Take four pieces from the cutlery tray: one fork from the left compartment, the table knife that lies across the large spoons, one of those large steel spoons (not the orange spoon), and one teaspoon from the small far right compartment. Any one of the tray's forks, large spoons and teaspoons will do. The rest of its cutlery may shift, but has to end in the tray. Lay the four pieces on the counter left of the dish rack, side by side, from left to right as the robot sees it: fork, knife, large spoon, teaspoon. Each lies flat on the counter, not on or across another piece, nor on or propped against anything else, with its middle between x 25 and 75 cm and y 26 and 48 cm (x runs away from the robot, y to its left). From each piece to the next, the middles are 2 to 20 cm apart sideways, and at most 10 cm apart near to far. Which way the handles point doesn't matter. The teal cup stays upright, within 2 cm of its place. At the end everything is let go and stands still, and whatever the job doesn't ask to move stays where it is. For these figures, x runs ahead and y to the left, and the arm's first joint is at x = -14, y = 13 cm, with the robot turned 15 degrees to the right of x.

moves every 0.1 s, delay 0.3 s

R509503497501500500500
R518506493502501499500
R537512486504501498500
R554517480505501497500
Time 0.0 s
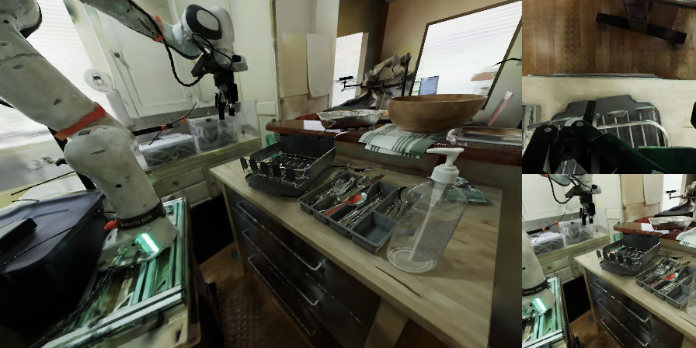C527 R465526415492595471440519578084e383446355

R570524472506502496500
R580529468507502496500
R585531466508502496500
R587531465508501496500
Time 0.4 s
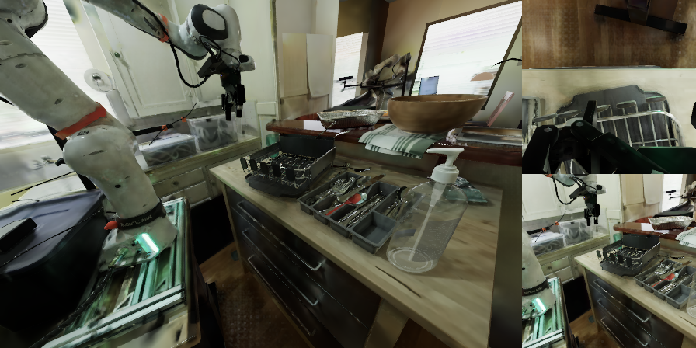C527 R474528412493597475442517580084e386445356

R589530466508501495460
R590528468507501495460
R591527469507502495460
R591527470507502495460
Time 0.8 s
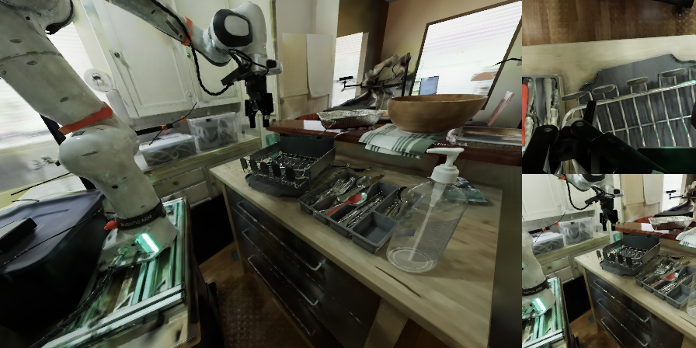C527 R498537402496599484446511583083e396444359

R592528471508502496460
R592529472509502496467
R592531474510502496476
R593533474510502496486
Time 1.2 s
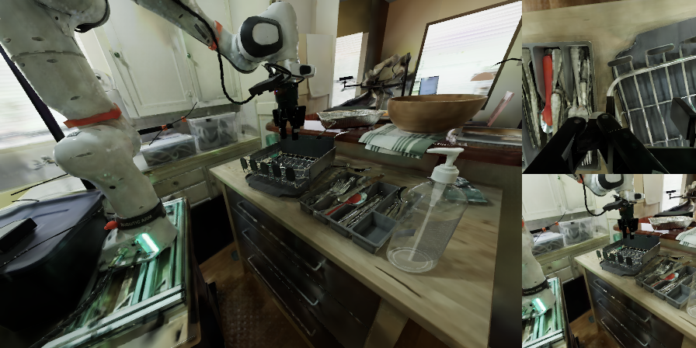C527 R524545391502600491449508585048e412446362

R590542478508501497495
R587550481506500498500
R575555488504499499500
R565558493503499499500
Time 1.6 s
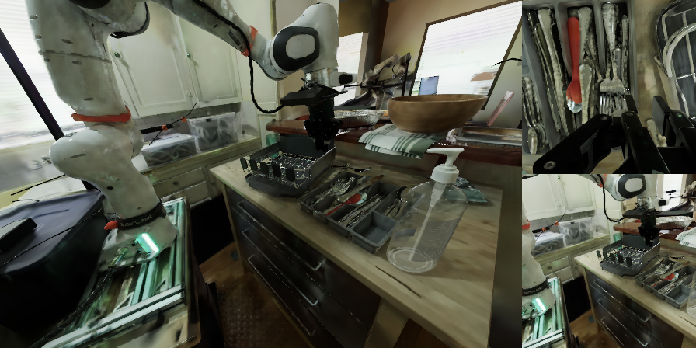C527 R551555381506600501452502588020e433454364

R550551498
R539543501
R528529503
R521519503
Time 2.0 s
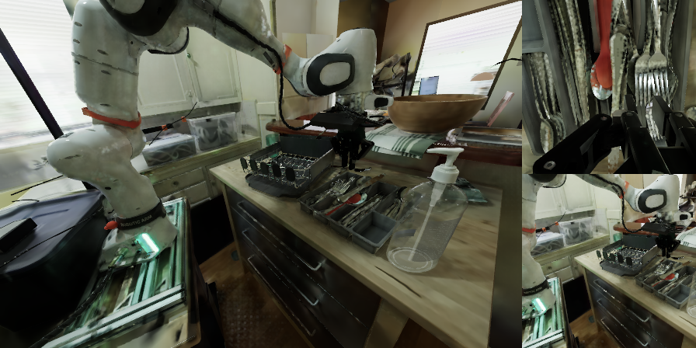C527 R567570377506600503452501588020e449464365

R515510503
R511505502
R508502502
R506501501
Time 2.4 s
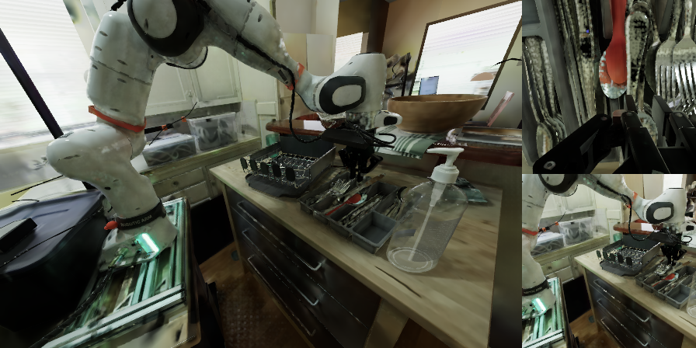C527 R574580377506600502452501588020e458472366

R505501501
R504501501
R503501501
R502501501
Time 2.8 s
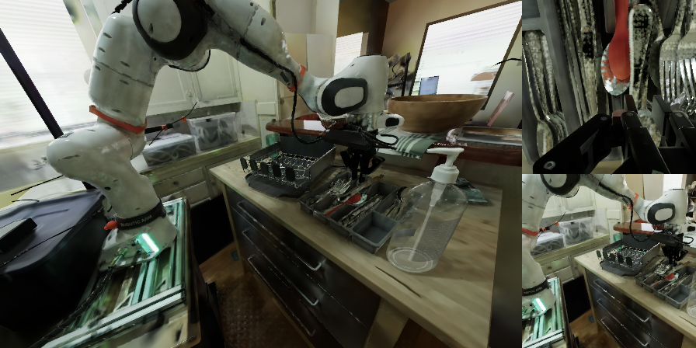C527 R576581377507600503452501588020e459473366

R501501501
hold
hold
hold
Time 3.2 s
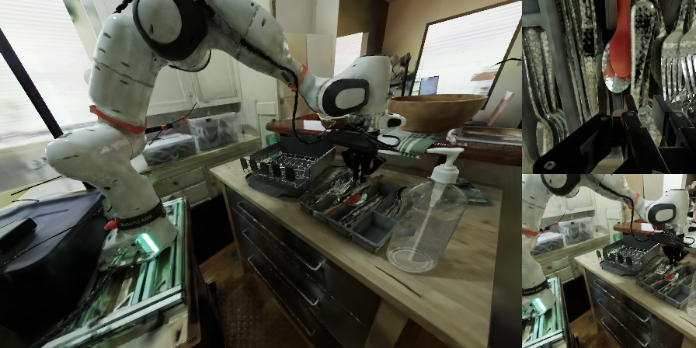C527 R576581377507600504452500588020e459474366

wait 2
R501504500
R502508500
R503514501
R503518501
R503519501
R503519501
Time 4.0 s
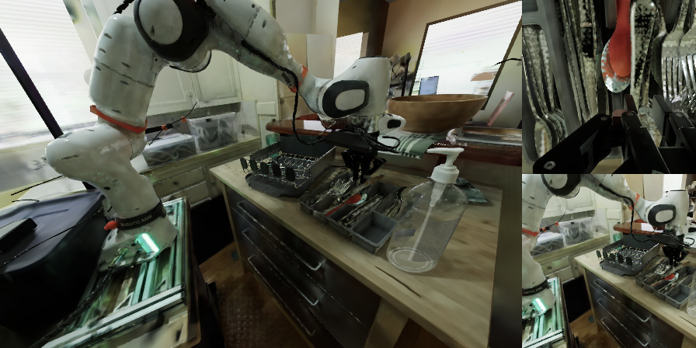C527 R577582377508600505451500587020e460474366

R503515501
R503512501
R502508501
R502506501
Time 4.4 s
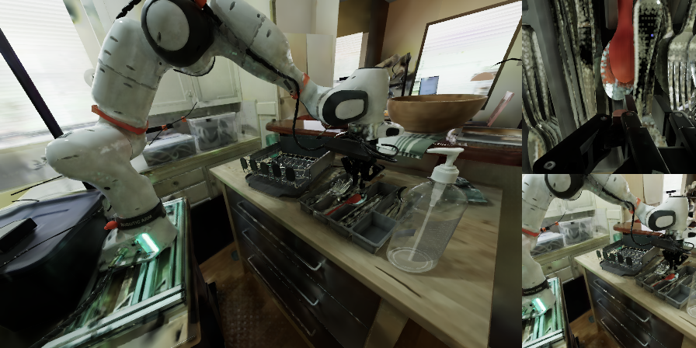C527 R577588378507600504451500587020e462477366

R501504500
R501503500
hold
hold
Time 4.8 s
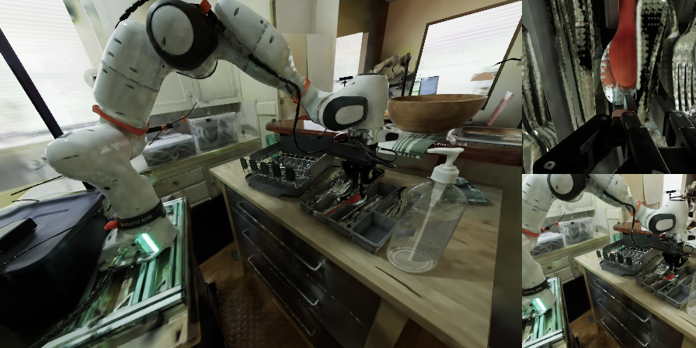C527 R578591378507600504451500587020e463478366

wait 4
R500501500500500500480
R500501500500500500480
R500501500500500500483
R500501500500500500488
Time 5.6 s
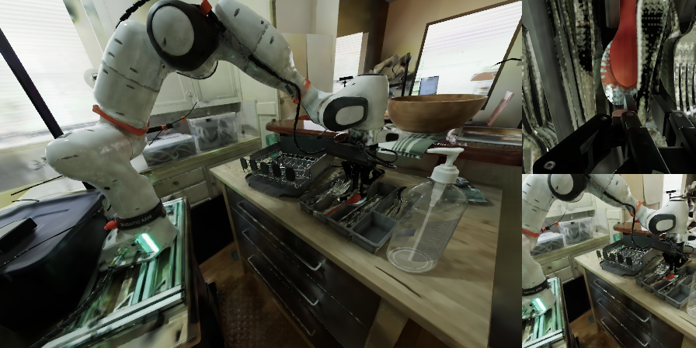C527 R578591378508600505452500587019e463478366

R500501500500500500489
R500501500500500500489
hold
hold
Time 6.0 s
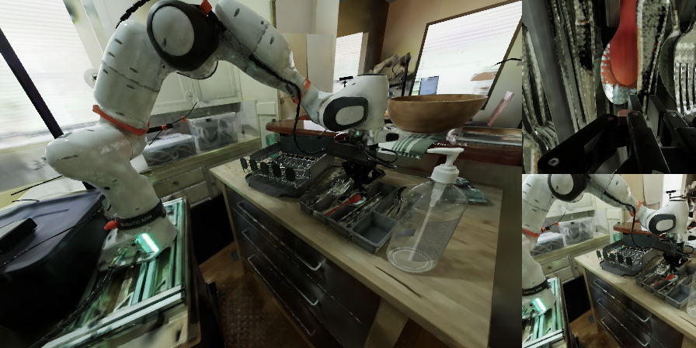C527 R578591378508600505452500588011e463478366

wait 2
R500499500
R499496500
R499489500
R499482500
R499473500
R498464500
R495460499
R491458499
R489463498
R489468498
R489475497
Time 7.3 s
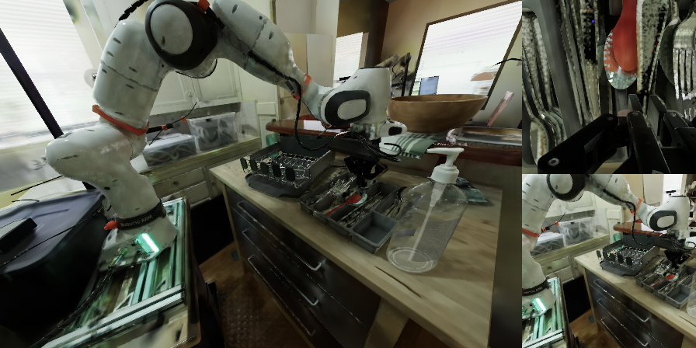C527 R580585378510599505451500587011e462477366

R489479497499500503490
R489482497499500503490
R490483497
R490484497
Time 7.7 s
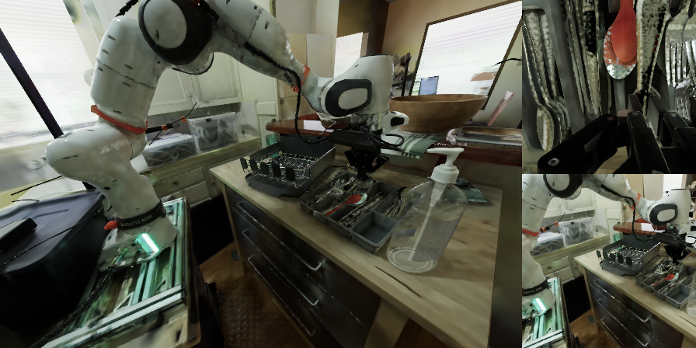C527 R580580379510599505451500587011e461475366

R490484497
R490485497
R490485497
R492486497
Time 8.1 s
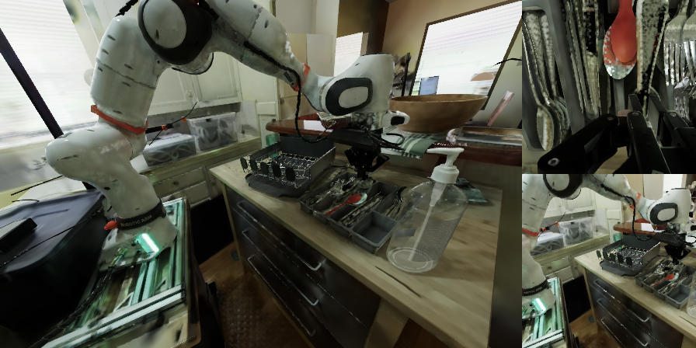C527 R580580379509599506451500587011e460475366

R494489497
R495495497
R497500498
R497504498
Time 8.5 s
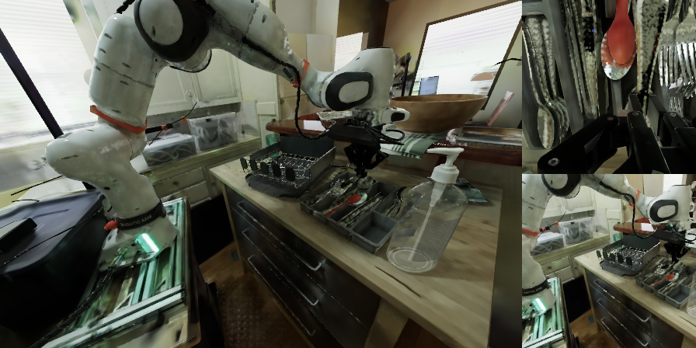C527 R578577379508600506451499587011e460474365

R498504498
R499503499
hold
R502499500
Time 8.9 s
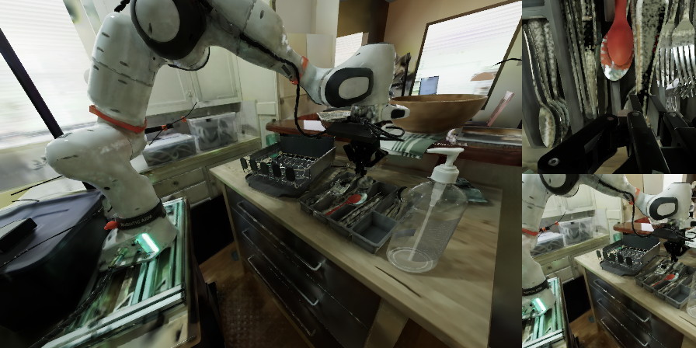C527 R577576378507600505451499587011e459473365

R503499500
R503499500
R502499500
R502500500
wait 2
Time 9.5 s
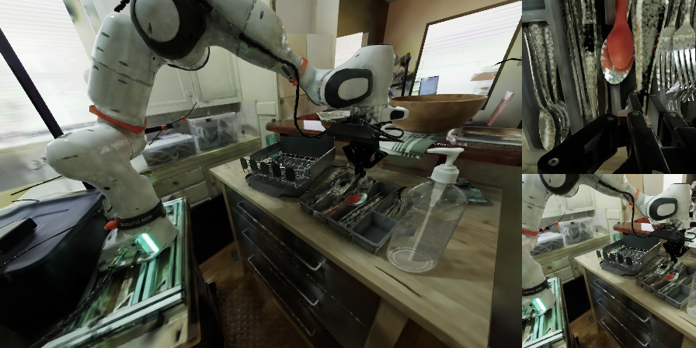C527 R577576378507600505451499587011e459473365

hold
hold
R497491503
R494481505
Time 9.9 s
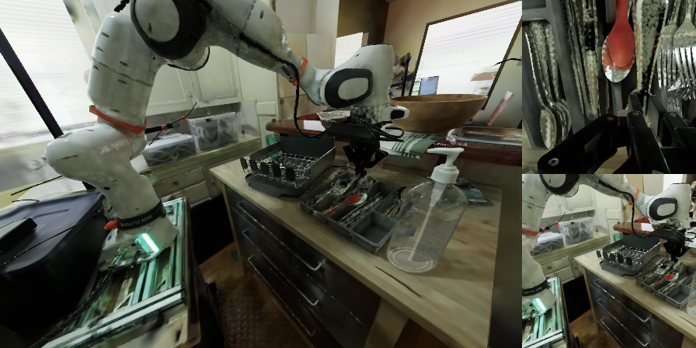C527 R577576378507600505451499587011e458472365

R485464512499499500490
R475450517
R458444531499498503490
R444442541499498504490
R432457553499497504490
R424472560499497504490
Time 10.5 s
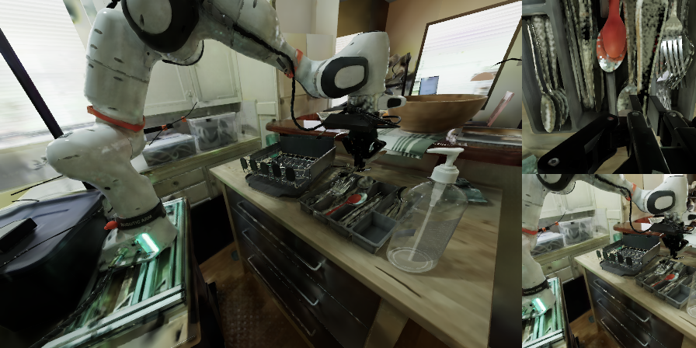C527 R576567381509599504451501587011e454468366

R420488562499497504490
R420496562498497504490
R423499561498497503490
R427499561499498502490
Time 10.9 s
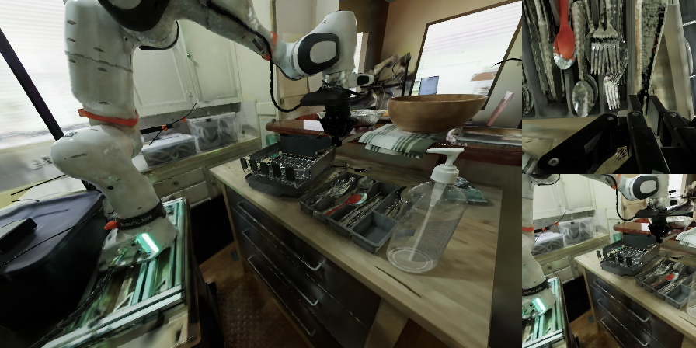C527 R559554398507600504449501586011e441458369

R429498561499498501490
R431498560499498501490
R433497560499498500490
R434496561500498500490
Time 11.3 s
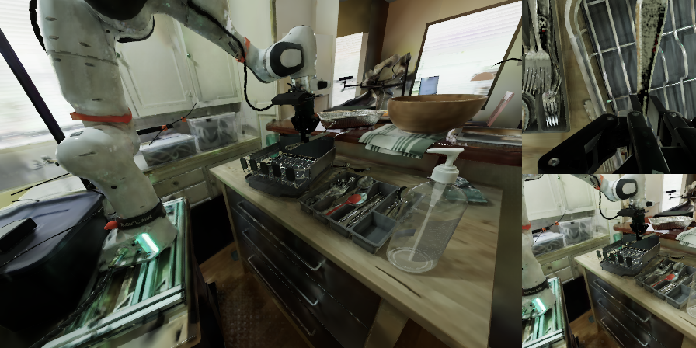C527 R536554419503600502446500584011e429452371

R435496562500498500490
R436496562500498501490
R437496563500498501490
R438496563499498501490
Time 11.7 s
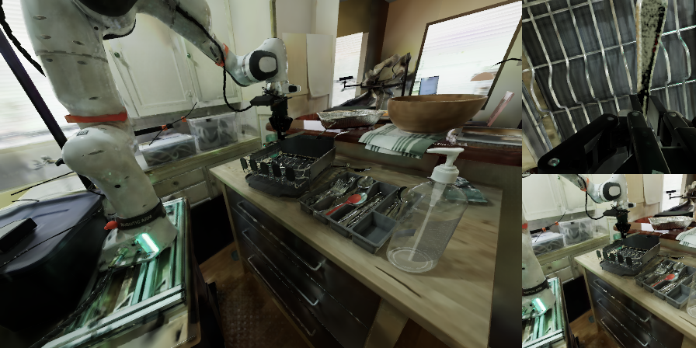C527 R515554439502600501444500583011e421449373

R438496564499498501490
R438496564499498501490
R438497565499498502490
R439498566498498503490
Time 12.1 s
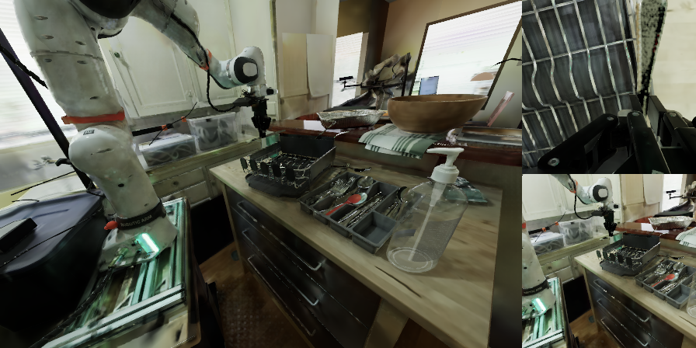C527 R494554459501600501442500581011e416448375

R444512566498498503490
R448526565498498503490
R462552553498499503490
R475572544499500503490
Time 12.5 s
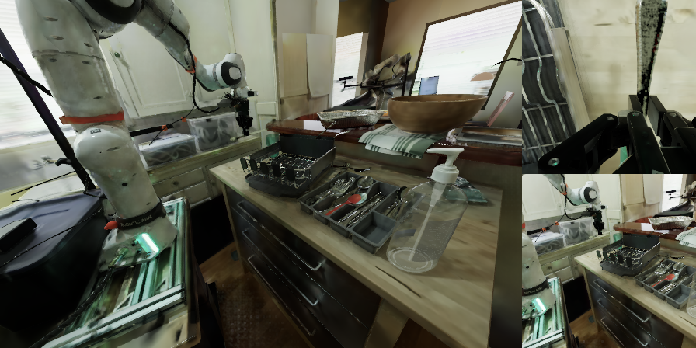C527 R473554477501600501439500579011e413449379

R491581531500501503490
R501581521500501503490
R506570514
R507559510
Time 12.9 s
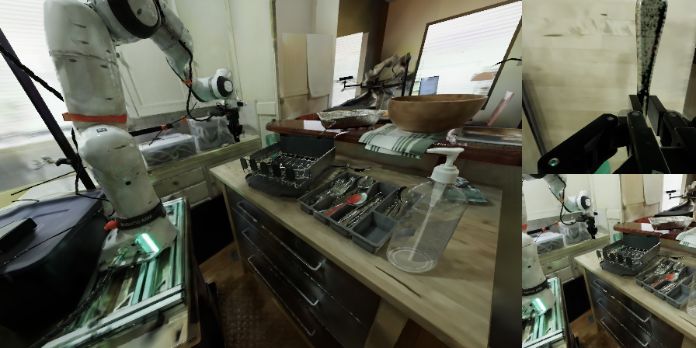C527 R459567490501600499438502578011e417453388

R506544509
R505534509
R504525509
R505519508
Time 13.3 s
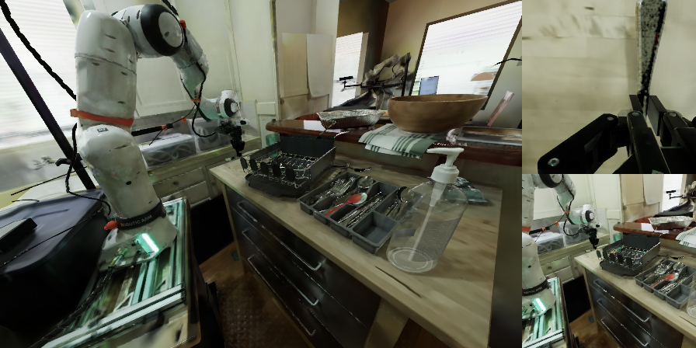C527 R458589492499600498438501578011e425460397

R505513508
R506510507
R506507507
R506506507
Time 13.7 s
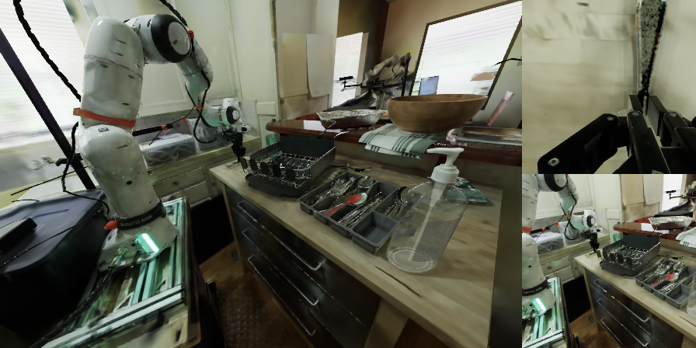C527 R458597492499600498438500578011e428464400

R505505507500501500514
R505504507500501500511
R505504507500501500511
R506503507
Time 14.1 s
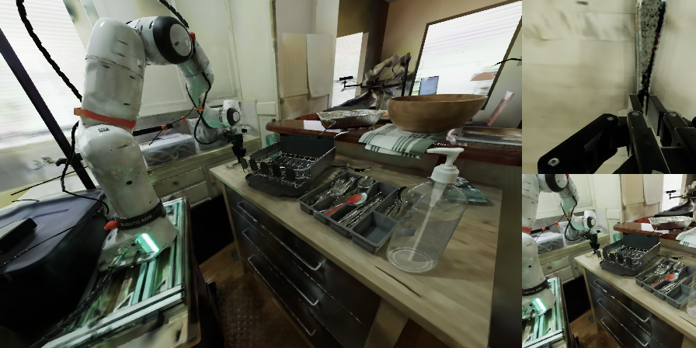C527 R458598492499600498438500578011e428464401

R506503507
R505503507
R504504506
R502503504
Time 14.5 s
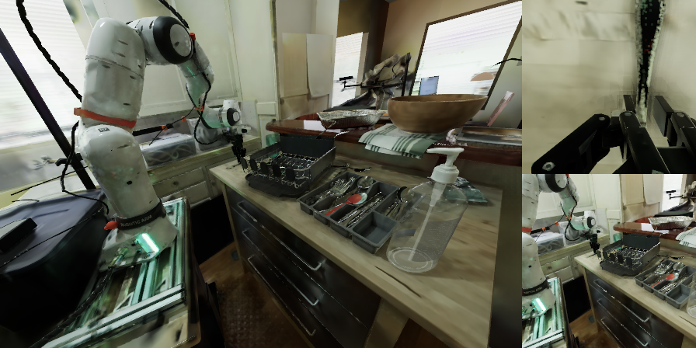C527 R458598492499600499438501578022e428464401

R501502502
hold
R499499499
R499498498
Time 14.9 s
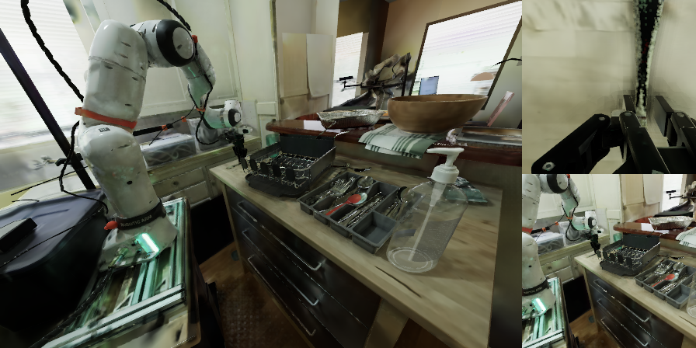C527 R460599494499600499438500579022e429466402

R499498497
R499498497
R499498497
R500498497
R500498498
R500498498
R500498499
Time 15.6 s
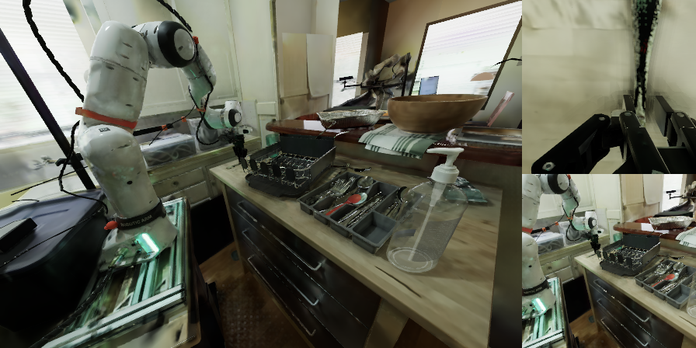C527 R460600494499600499438500579022e429466403

R500498499
R500498499
R500498499
hold
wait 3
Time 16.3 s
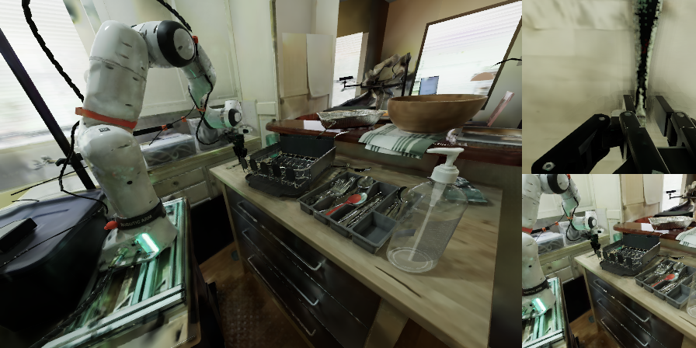C527 R460599494499600498438501579022e429466402

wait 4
R498491498
R498481498
R497460497
R494443497501501500500
R493424494
R492412490502501501500
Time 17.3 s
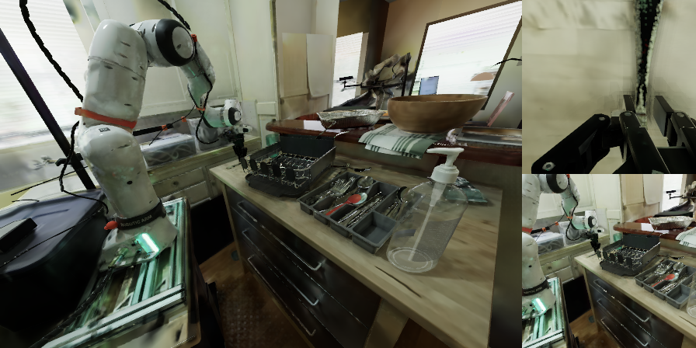C527 R460597494500600498438501579022e428465401

R503413475
R513419463502499501500
R529443446502498501500
R539464435503498501500
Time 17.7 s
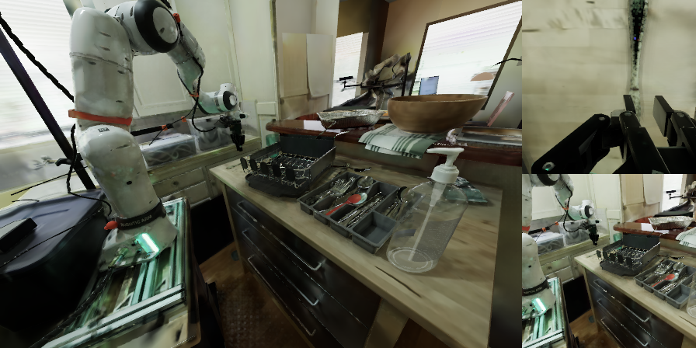C527 R460576493502600498440503580022e422457393

R546485428503498501500
R550496426503498501500
R551500429503498501500
R552501433505498500500
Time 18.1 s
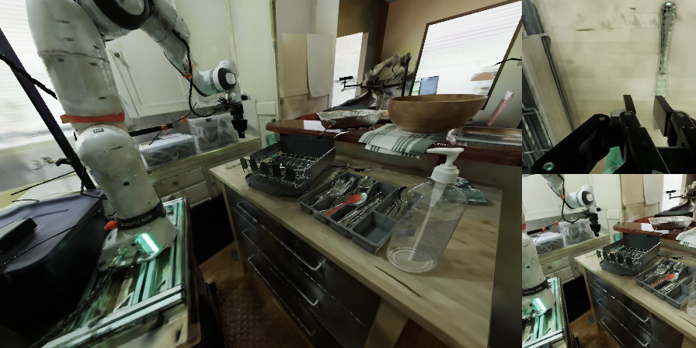C527 R470557478504600498440504580022e413449380

R552501436505498500491
R553500437506497499491
R554499438506497499493
R555499439506497499500
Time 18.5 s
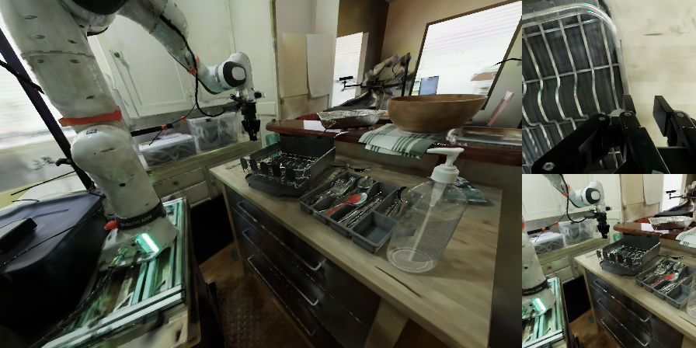C527 R487557453504600496441505581021e410447372

R556499439505497499500
R557500440505498498500
R559500440505498498500
R561501441505497498500
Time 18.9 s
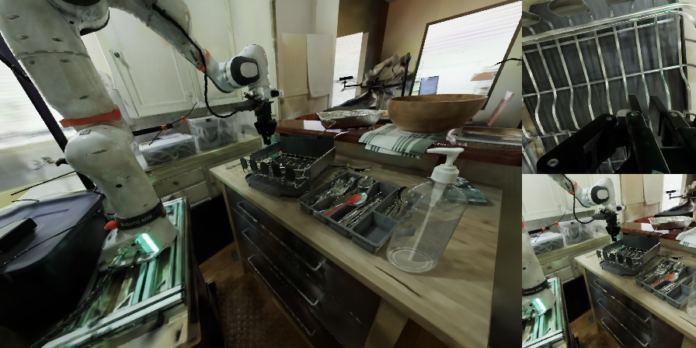C527 R504557431504600497441505581013e411446367

R564501442505497498500
R568502443505497498500
R571507444505497497500
R573511444505497497500
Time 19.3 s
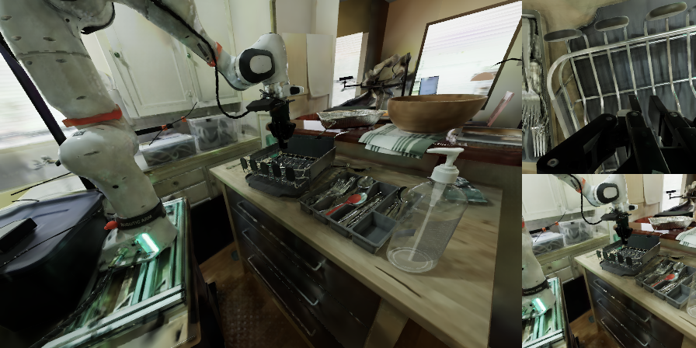C527 R519556408506600498442505581013e413446364

R570530450504497498500
R567547457503497498500
R555562475503497499500
R544570491503497499500
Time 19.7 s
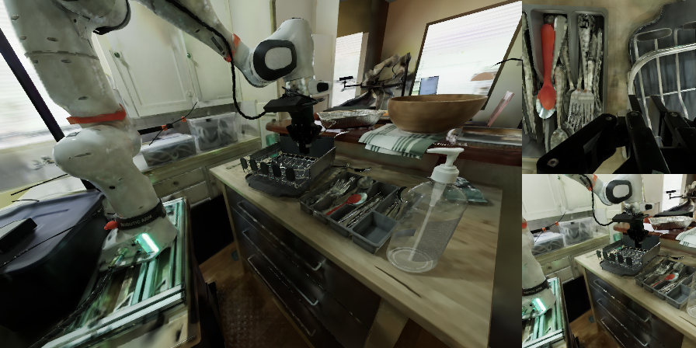C527 R535556387507600500442504581013e421448363

R532564503503497499500
R525554509503498498500
R521538510503498497500
R518526510503498497500
